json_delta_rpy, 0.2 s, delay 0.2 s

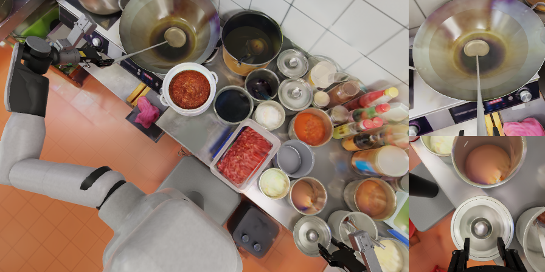R 248 -410 389, 12 35 -93, 80 -59 -12, 42. L 284 644 381, 58 -2 -81, -20 -97 -13, 45. Camera 173 63 1187, 13 10 -99, 63 -78 0

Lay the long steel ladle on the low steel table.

{"right": {"grip": 0.61}, "left": {"position": {"x": 9.3, "y": -1.3, "z": -23.7}, "rotation": {"roll": -3.4, "pitch": 2.3, "yaw": 1.5}, "grip": 0.63}}
